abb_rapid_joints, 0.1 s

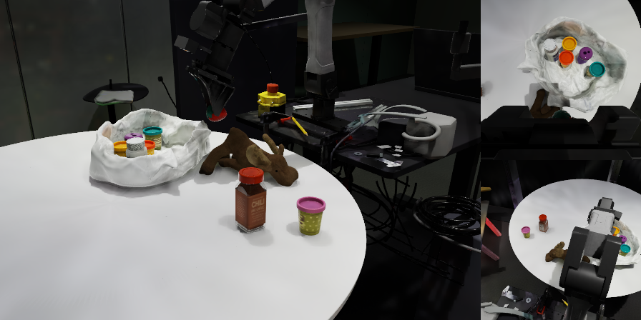R joints 0 96 71 -38 5 12, 367 -5 129, 45 -8 -89, -23 -97 -2, 41. Camera 918 874 414, -54 -76 -37, -82 58 0
MoveAbsJ [0.1,95.8,71.3,-38.4,4.9,12.4], vmax, fine, tool0;
g_MoveTo 40.6;

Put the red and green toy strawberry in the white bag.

MoveAbsJ [-2.2,114.3,101.1,-60.5,9.5,29.8], vmax, fine, tool0;
g_MoveTo 0.0;
